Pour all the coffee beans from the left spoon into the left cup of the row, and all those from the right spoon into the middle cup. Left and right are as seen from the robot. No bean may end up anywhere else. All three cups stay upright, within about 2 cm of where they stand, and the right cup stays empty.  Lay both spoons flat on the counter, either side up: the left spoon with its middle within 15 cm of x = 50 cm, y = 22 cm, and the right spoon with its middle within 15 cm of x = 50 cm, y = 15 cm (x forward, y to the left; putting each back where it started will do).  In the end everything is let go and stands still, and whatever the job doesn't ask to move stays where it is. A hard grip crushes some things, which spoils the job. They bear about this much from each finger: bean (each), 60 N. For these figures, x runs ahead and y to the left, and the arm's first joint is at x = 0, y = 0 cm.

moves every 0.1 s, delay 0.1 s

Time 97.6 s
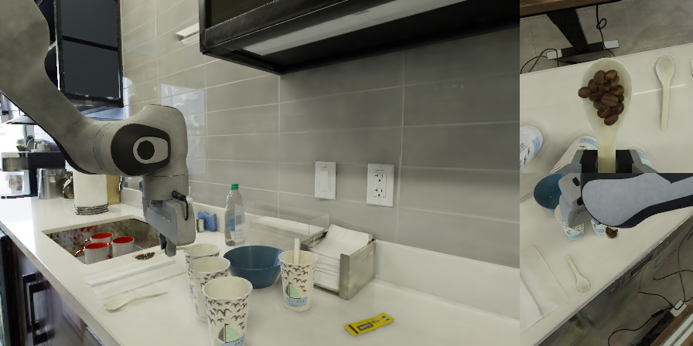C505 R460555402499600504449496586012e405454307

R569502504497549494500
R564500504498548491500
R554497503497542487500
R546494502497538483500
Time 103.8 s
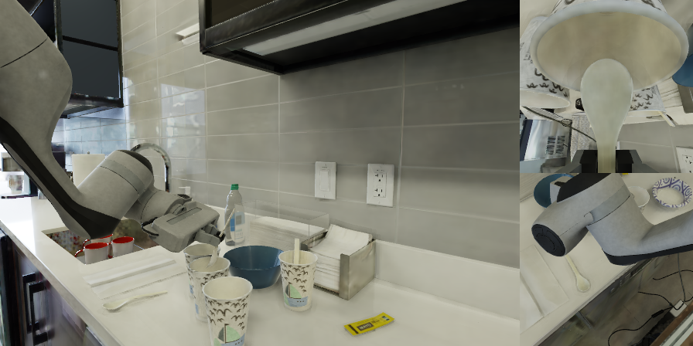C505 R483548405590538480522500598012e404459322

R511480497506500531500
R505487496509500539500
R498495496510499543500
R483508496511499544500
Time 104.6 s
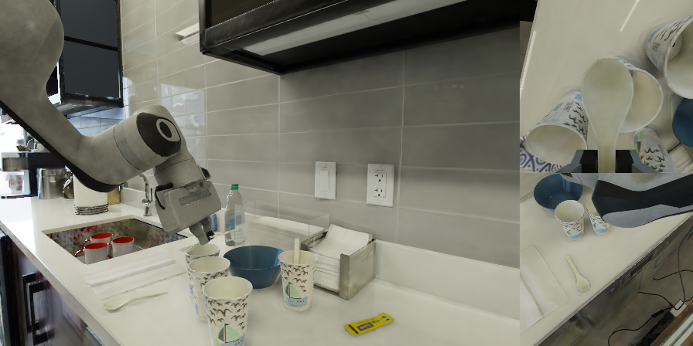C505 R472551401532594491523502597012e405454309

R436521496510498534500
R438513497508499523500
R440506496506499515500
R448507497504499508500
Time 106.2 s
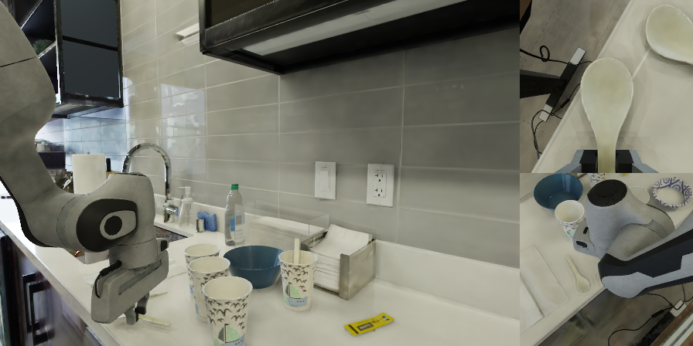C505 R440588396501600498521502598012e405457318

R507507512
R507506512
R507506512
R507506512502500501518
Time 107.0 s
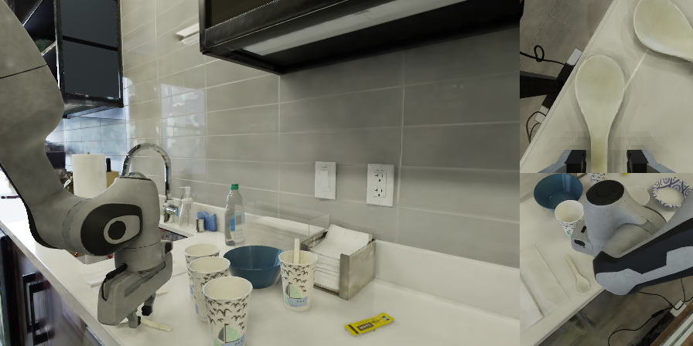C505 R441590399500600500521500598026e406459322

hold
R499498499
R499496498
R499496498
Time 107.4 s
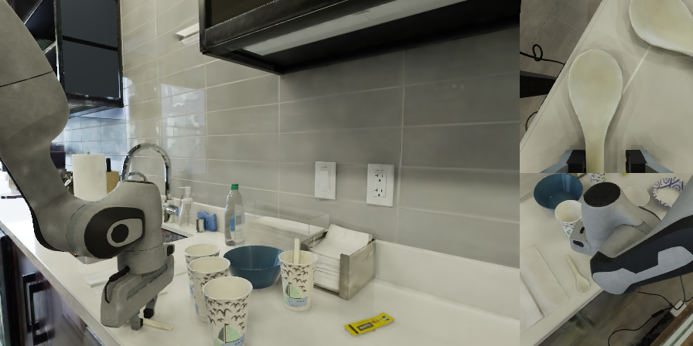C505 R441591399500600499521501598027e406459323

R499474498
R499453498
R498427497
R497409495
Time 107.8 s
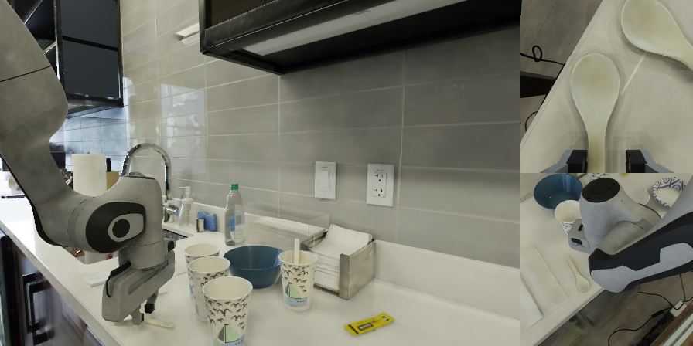C505 R442585401499600500521500598027e405458319

R496414492500500499526
R495427489499500498526
R493456487498501497539
R493479489497501497523
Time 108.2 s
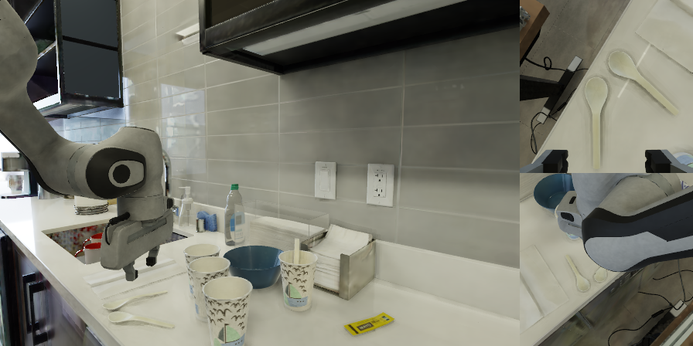C505 R440561402497600503519498598065e402453306

R494495491497502497514
R495502491496502497500
R497502490496502497500
R499501491496502497500
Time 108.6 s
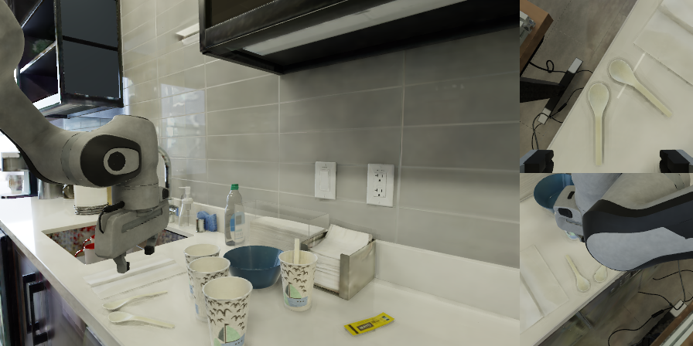C505 R438560402497600503519498598076e401453303

R500501491497501496500
R501500491497501496500
R500500491497501497500
R499500492497502498500
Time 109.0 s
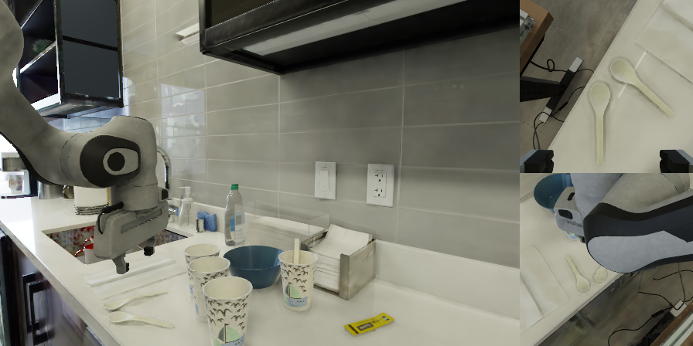C505 R439560401499600501520499598076e401453303

R499499494
R499497496
R498497498
R498497498
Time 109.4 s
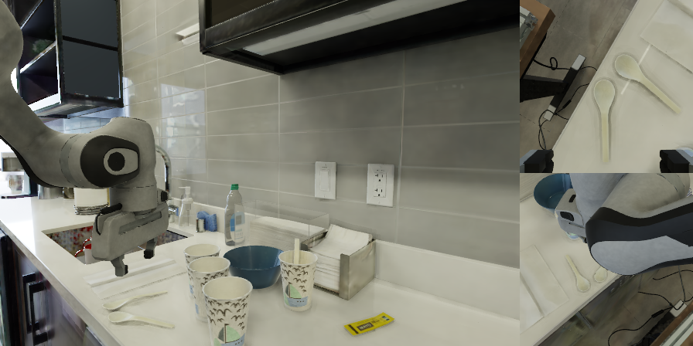C505 R439561400500600499521501598076e401453303

R498497499
R499498499
hold
hold
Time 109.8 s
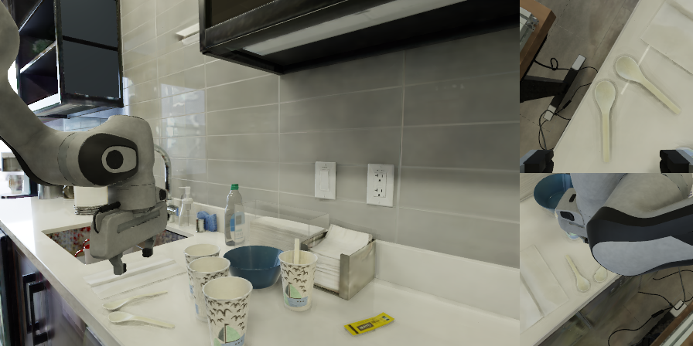C505 R438560399500600500521501598076e400452302

hold
hold
hold
hold
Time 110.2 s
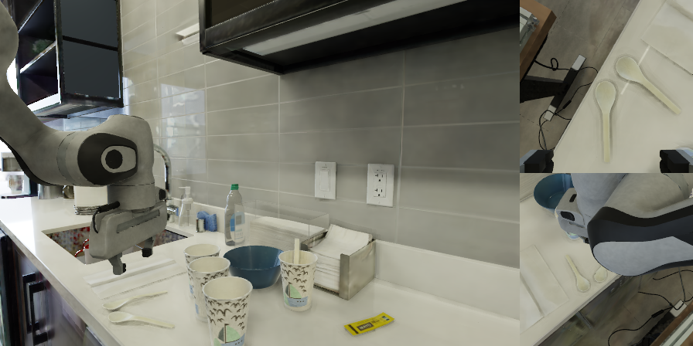C505 R438560399500600500521501598076e400452302

hold
hold
hold
hold
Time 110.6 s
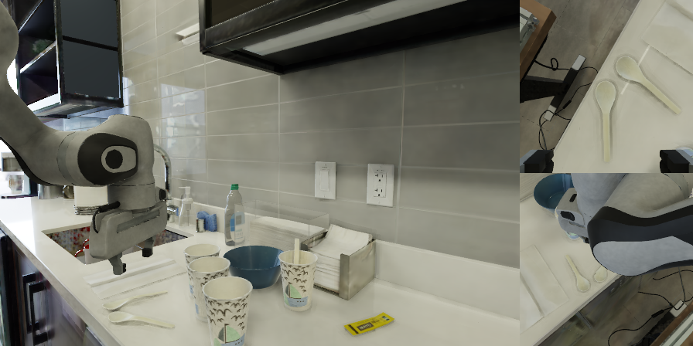C505 R438560399500600500521501598076e400452302

hold
hold
hold
hold
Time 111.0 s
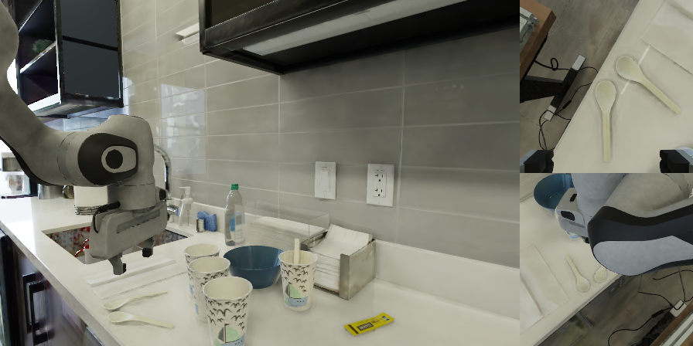C505 R438560399500600500521501598076e400452302

done
